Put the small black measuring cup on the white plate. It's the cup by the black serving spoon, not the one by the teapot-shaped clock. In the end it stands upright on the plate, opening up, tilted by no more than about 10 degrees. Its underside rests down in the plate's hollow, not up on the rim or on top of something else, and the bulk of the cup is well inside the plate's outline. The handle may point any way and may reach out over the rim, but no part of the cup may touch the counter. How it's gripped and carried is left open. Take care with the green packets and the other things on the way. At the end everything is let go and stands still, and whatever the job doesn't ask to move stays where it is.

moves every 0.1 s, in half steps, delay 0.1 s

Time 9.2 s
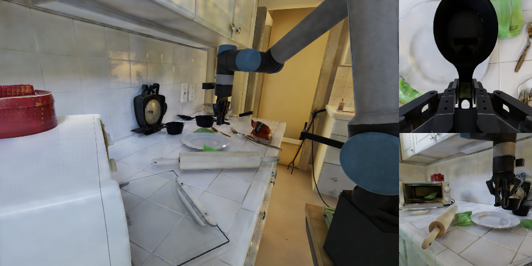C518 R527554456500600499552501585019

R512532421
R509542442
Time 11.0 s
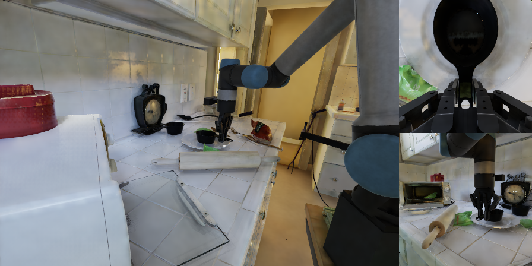C518 R529568443500600499551501586019

R499508502
hold
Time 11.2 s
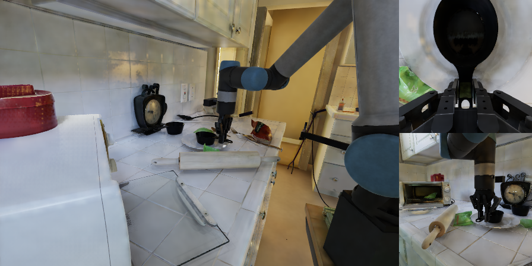C518 R529569443500600499551501586019

hold
hold
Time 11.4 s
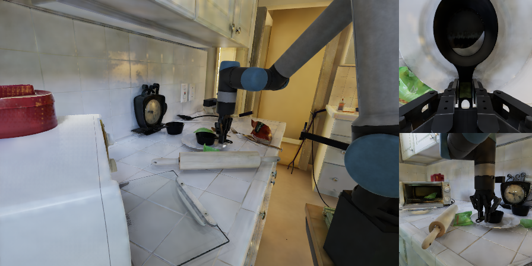C518 R529569443500600499551501586019

hold
R500500500500498500514
R500500500500498500509
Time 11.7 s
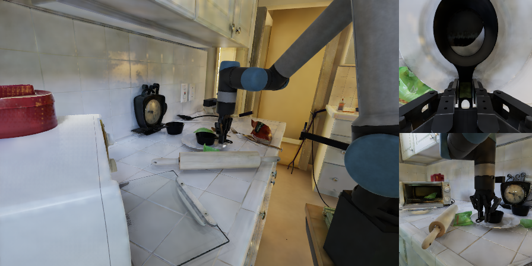C518 R529569443500600499551501586019

R500500500500500500528
R500498500500500500521
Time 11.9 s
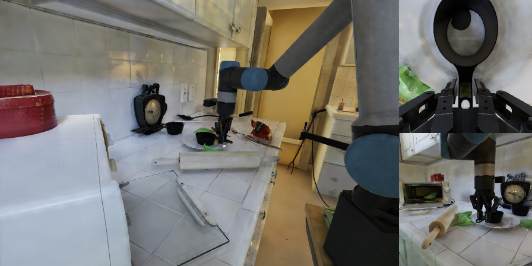C518 R529569443500600499550501586028

R500484500500500500526
R500470500500500500515
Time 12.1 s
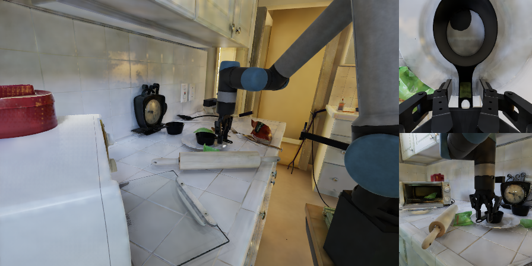C518 R529569443500600499551501586044

R502444499502500501529
R507428498502500501520
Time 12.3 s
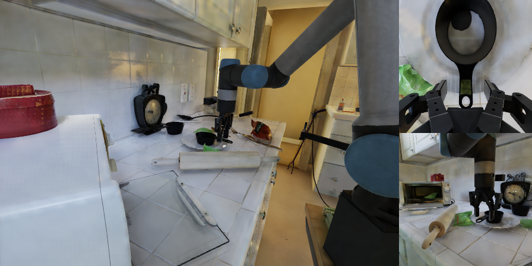C518 R529566442500600499551501586056

R509424496502500501528
R511434497500500500517
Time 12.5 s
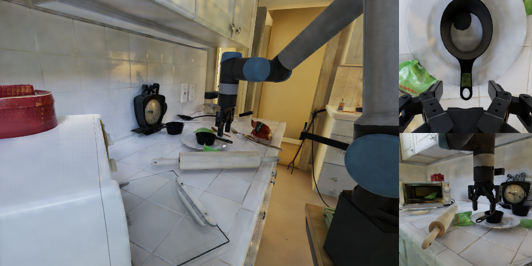C518 R530560442500600499550500586072

R509454498500500500509
R508466500
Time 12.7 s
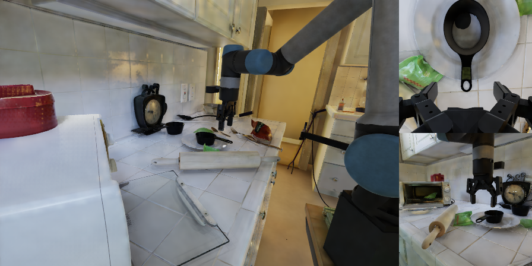C518 R530555441500600499550501586084

R504482501
R501488502
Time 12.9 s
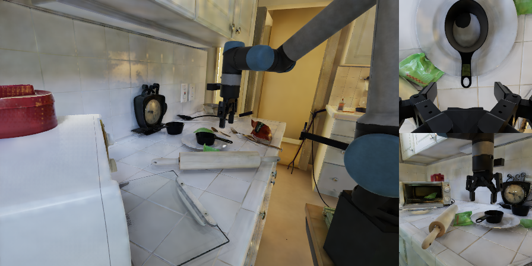C518 R531553441500600499550501586085

R499494504
R499494502
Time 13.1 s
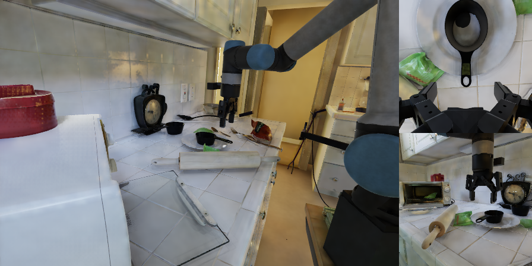C518 R531552441500600499550501586085

R499496502
R499496502
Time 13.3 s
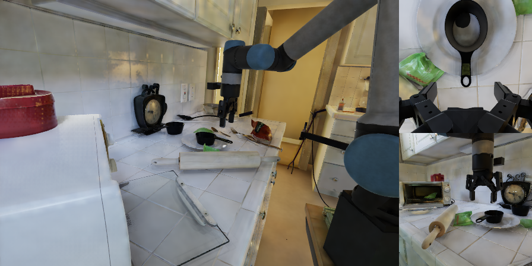C518 R531552441500600499550501586085

hold
hold
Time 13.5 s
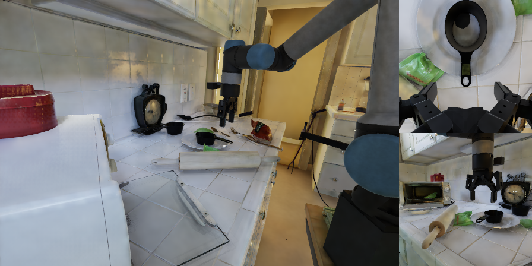C518 R531552441500600499550501586085

hold
hold
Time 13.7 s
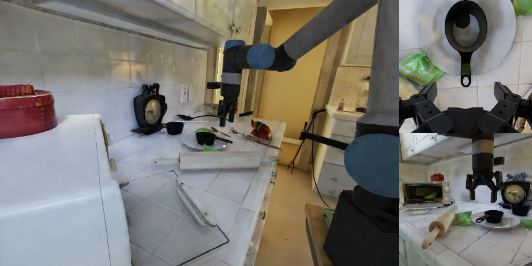C518 R531552441500600499550501586085

hold
hold
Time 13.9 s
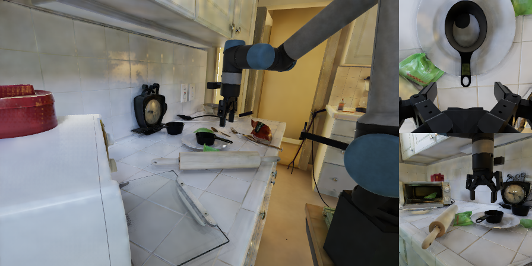C518 R531552441500600499550500586085

hold
hold
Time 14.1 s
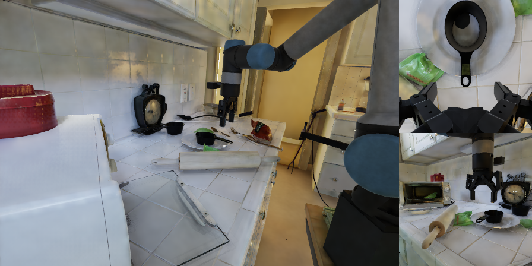C518 R531552441500600499550500586085

done
